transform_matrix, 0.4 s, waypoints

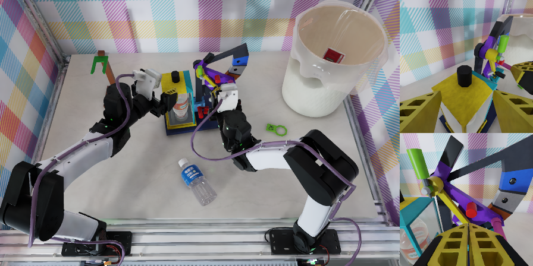R 411 -60 208, 98 19 0, 19 -98 -2, 0. L 403 99 247, 79 -59 -18, -60 -80 0, 62. Camera -166 -6 948, 50 1 -87, -1 -100 -1
right matrix: -0.001 0.187 0.982 0.411 -0.021 -0.982 0.187 -0.060 1.000 -0.021 0.005 0.208; gripper: 0.000
left matrix: 0.149 -0.600 0.786 0.403 -0.109 -0.800 -0.590 0.099 0.983 0.002 -0.185 0.247; gripper: 0.062

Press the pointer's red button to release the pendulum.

right matrix: -0.010 0.160 0.987 0.425 -0.014 -0.987 0.160 -0.062 1.000 -0.012 0.012 0.209
left matrix: 0.150 -0.600 0.786 0.403 -0.108 -0.800 -0.590 0.099 0.983 0.003 -0.184 0.247; gripper: 0.063
